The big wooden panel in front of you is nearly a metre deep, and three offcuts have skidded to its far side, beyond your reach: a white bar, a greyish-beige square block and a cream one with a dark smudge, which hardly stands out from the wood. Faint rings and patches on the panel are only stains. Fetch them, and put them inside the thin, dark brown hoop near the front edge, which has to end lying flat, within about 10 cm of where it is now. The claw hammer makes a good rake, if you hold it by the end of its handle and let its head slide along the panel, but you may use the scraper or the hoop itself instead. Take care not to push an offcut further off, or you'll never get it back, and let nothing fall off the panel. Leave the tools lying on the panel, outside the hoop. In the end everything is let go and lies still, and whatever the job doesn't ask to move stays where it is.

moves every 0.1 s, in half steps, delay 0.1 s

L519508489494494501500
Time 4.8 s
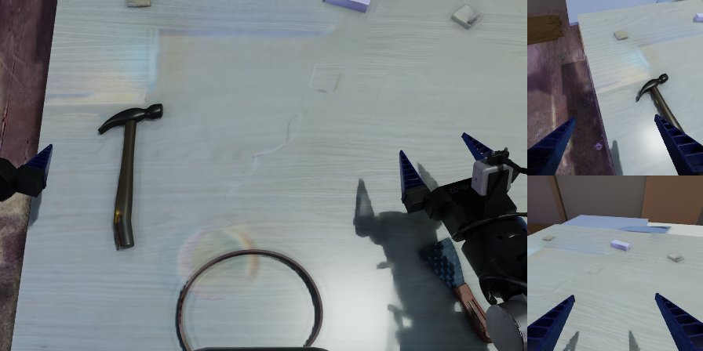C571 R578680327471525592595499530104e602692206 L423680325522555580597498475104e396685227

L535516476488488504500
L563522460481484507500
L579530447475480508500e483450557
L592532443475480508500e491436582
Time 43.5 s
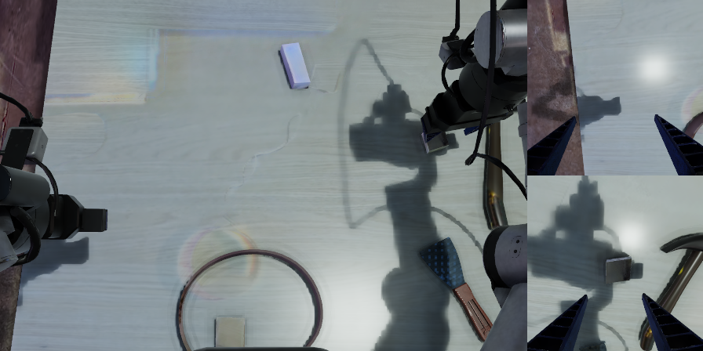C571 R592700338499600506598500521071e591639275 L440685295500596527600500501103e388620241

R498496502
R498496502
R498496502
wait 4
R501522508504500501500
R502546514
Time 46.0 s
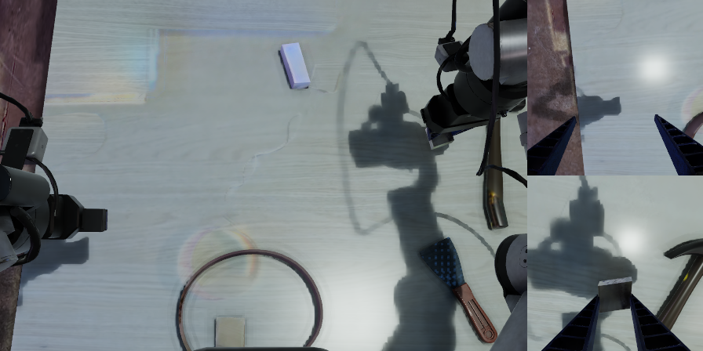C571 R591702339498599510598500522039e594639273 L440685295500596527600500501103e388620241

hold
hold
hold
hold
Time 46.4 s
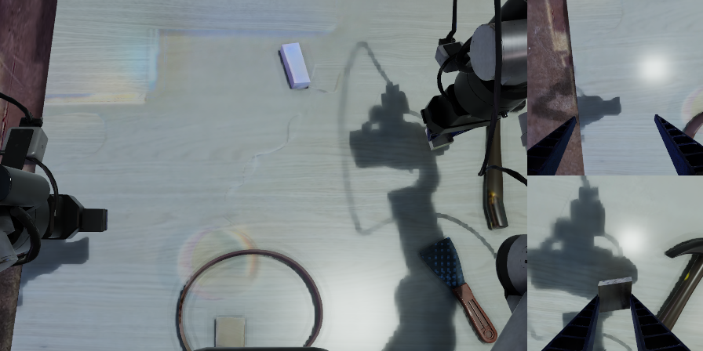C571 R590702339498599510598500521039e595639273 L440685295500596527600500501103e388620241

R483498480500496500490
R464498461500492500490
R438502429500484500490
R418500406500480500490
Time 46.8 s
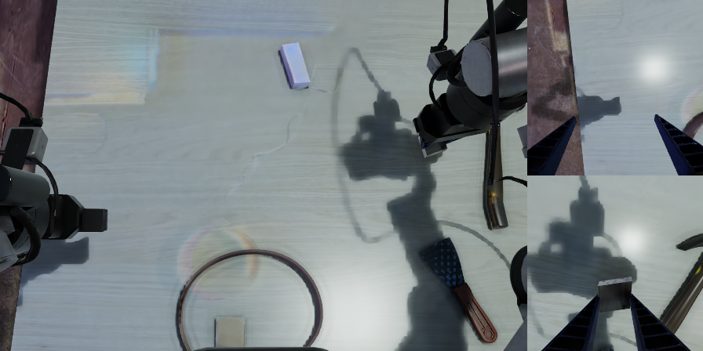C571 R585702333497599510597500524039e600640269 L440685295500596527600500501103e388620241

R408500393500474498490e546484456
R406500389500474498490e533476466
R407500387500474498490
R406498389500474500490
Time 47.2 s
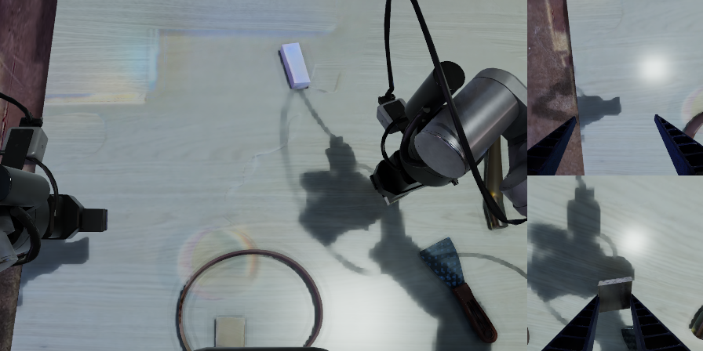C571 R566701311496599510592500539039e608638262 L440685295500596527600500501103e388620241

R404498390500476500490
R404498392500476500490
R404496392502474500490e466486532
R404496390502474500490e450480544
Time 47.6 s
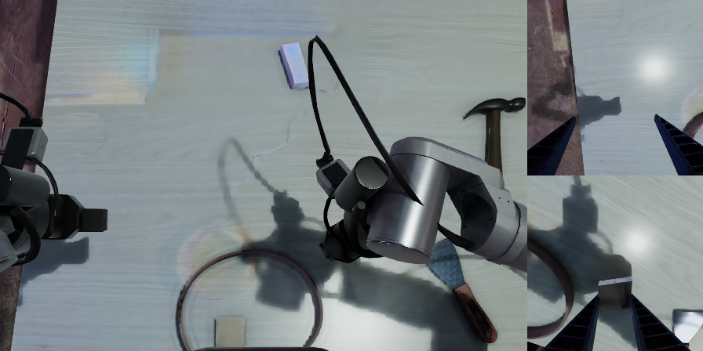C571 R546701288494599508585501552039e605638264 L440685295500596527600500501103e388620241

R408496391502474500490
R409496395500474500490
R430512416500480498490
R450526437502484498490e429490535
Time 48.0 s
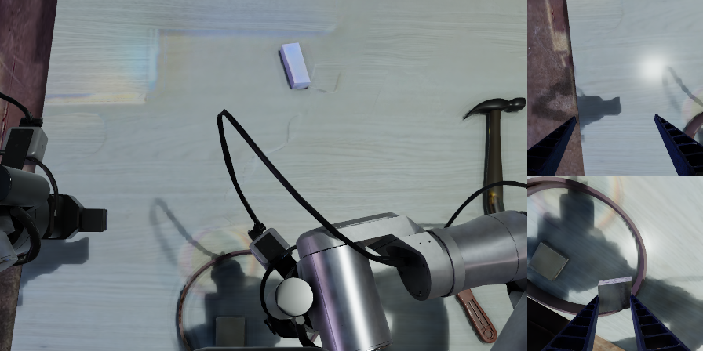C571 R526701266493599507576501565039e592636274 L440685295500596527600500501103e388620241

R476542463502490500490e462496516
R496552486
R503546491
R501534494
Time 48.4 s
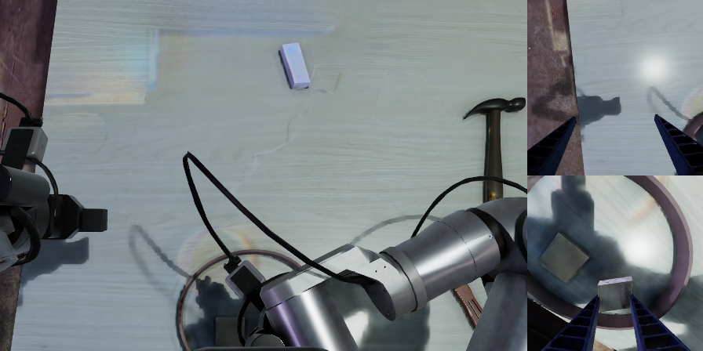C571 R521710260492599509572500569039e584637279 L440685295500596527600500501103e388620241

R499516496
R499506496
R500504498
R499504496
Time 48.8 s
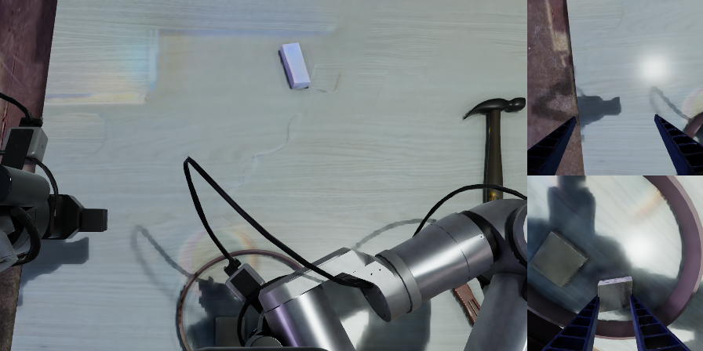C571 R521712259492599509572500569039e583639279 L440685295500596527600500501103e388620241

R499504496
R500504498
R499504496
R499504496
R500504498
R499504496
R499504496
R500504498
R499504496
R499502496498500500516
R499502496498500500516
R500476498498500500513
R502450500
R498434527505504503506
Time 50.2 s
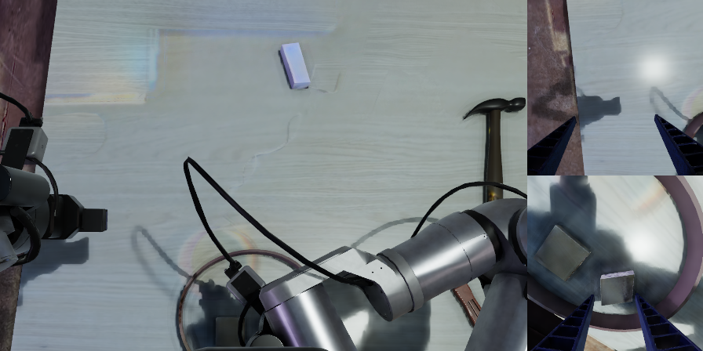C571 R522709258493600506572501569054e584637278 L440685295500596527600500501103e388620241

R499432543505506503506e520442485
R501458585509510507500e537464478
R503484621514516510500
R511498634512520510500
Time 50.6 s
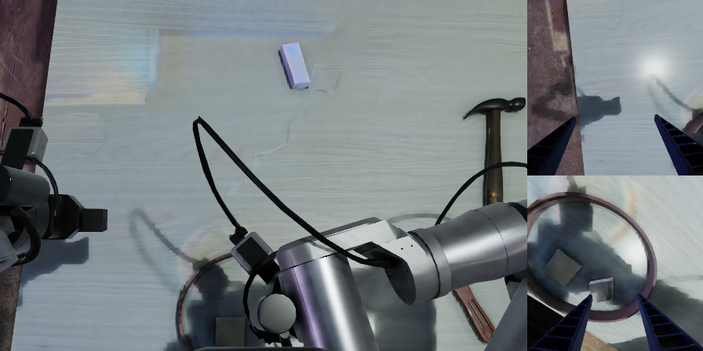C571 R522699271490599512575500566059e589630275 L440685295500596527600500501103e388620241

R512500640512522510500
R514500644511522508500
R514500644511522508500
R512500644514522510500
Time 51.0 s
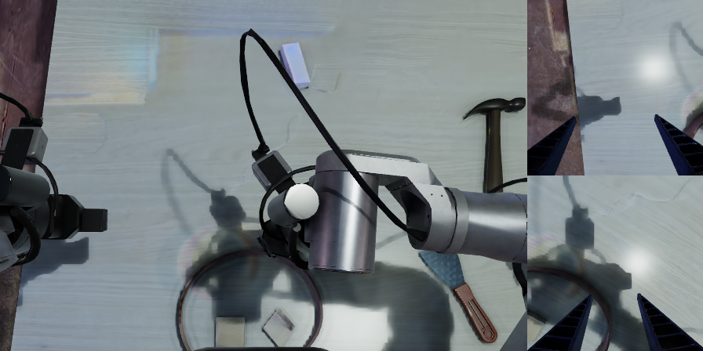C571 R524699301485596523584500555059e594633273 L440685295500596527600500501103e388620241

R512502644513520508500e484532513
R514502644513520508500e473534518
R512500644513522508500
R515498645513522508500
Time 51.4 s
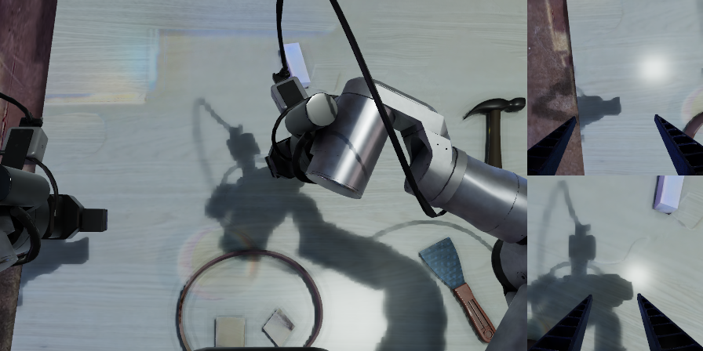C571 R527699331484592535590499543059e590637275 L440685295500596527600500501103e388620241

R514498644513522508500
R515498637515520506500
R513498632515518504500
R511496597510516502500e432512519
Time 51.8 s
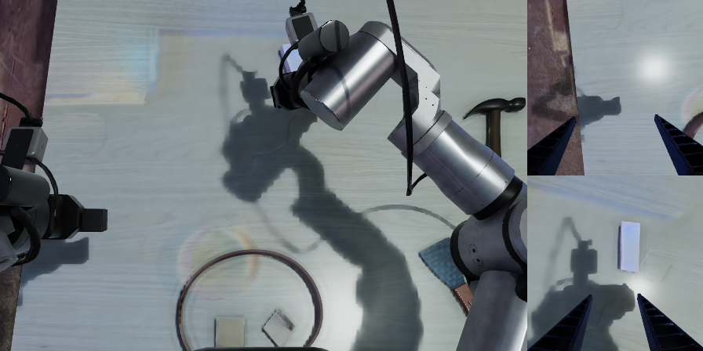C571 R529699361485587547595500530059e579640280 L440685295500596527600500501103e388620241

R510496565507512503500
R505498532503506504500
R504496512
R498494502
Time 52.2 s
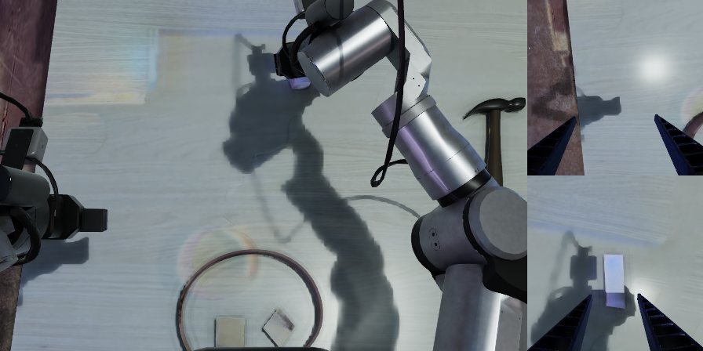C571 R531699372487585551597500524059e570641283 L440685295500596527600500501103e388620241

R496496503
R498496502
R498496502
R498496500
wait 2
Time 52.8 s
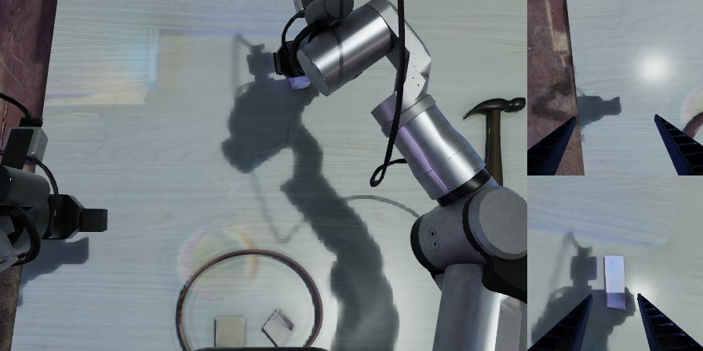C571 R530699372487585552597500524059e569642283 L440685295500596527600500501103e388620241

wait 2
R497522509
R495544519
R497558517
R502556514
R503544508
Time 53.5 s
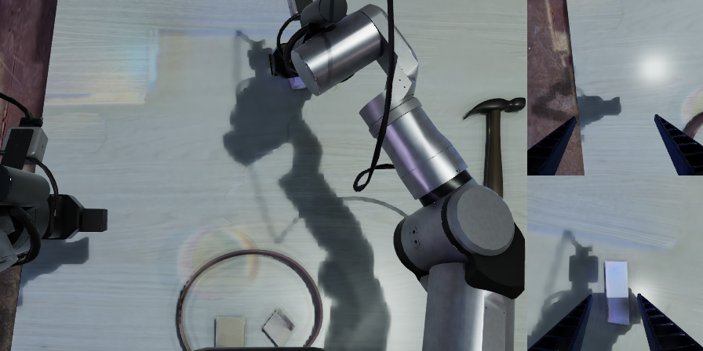C571 R529706376487584552597500524059e565644283 L440685295500596527600500501103e388620241

R504536501
R504522499498500498460
R502514498498500498460
R500506498500500500460
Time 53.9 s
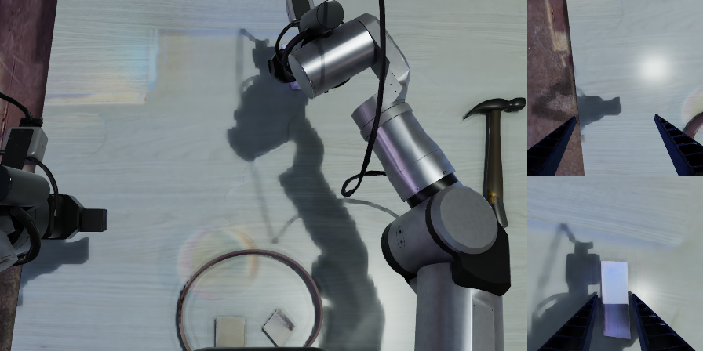C571 R529711377487585552597500524038e562647283 L440685295500596527600500501103e388620241

R500504498500500500469
R501488494500500500469
R500470488500500500469
R498454484
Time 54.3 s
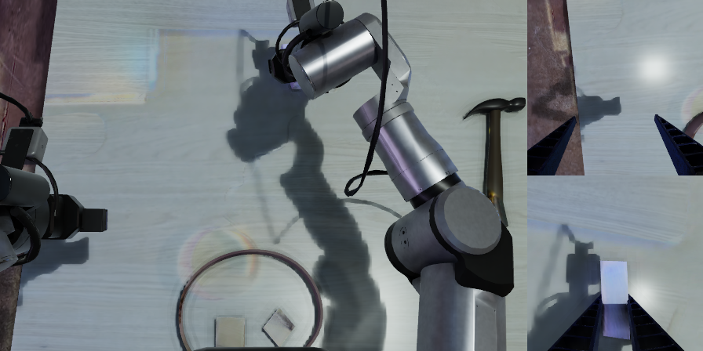C571 R529709376487585552597500523031e564646283 L440685295500596527600500501103e388620241

R494446485
R493466493
R494488499
hold
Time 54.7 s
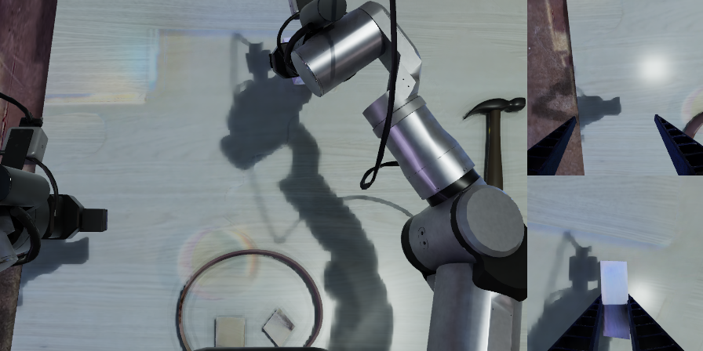C571 R529702374487584552597500524031e568643283 L440685295500596527600500501103e388620241

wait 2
R494500473498490500490
R488500449498482500490
R484502413500470500490
R476502384500460500490
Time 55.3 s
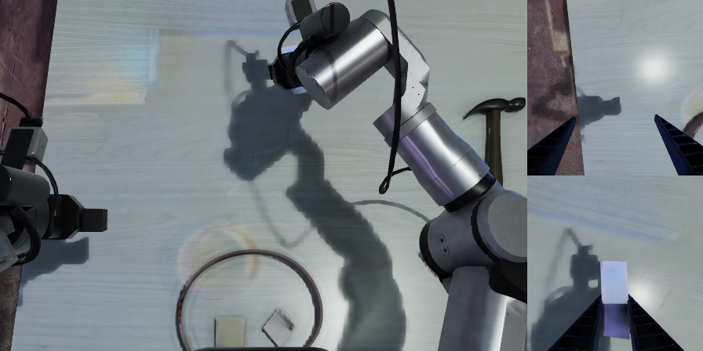C571 R528701366482585550595500533031e575643281 L440685295500596527600500501103e388620241

R473502367500454498490
R470500361500450500490
R474500360500450500490e570518457
R474500360500452500490e558518458
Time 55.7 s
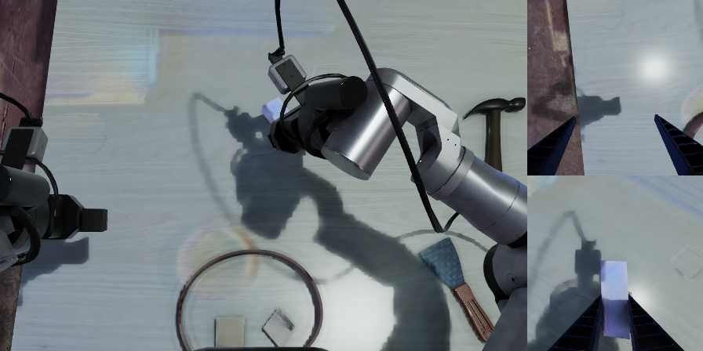C571 R522701339467585542578500562031e594645273 L440685295500596527600500501103e388620241

R474500360500452500490
R474498362500452500490
R474498362500452500490
R474498362500452502490
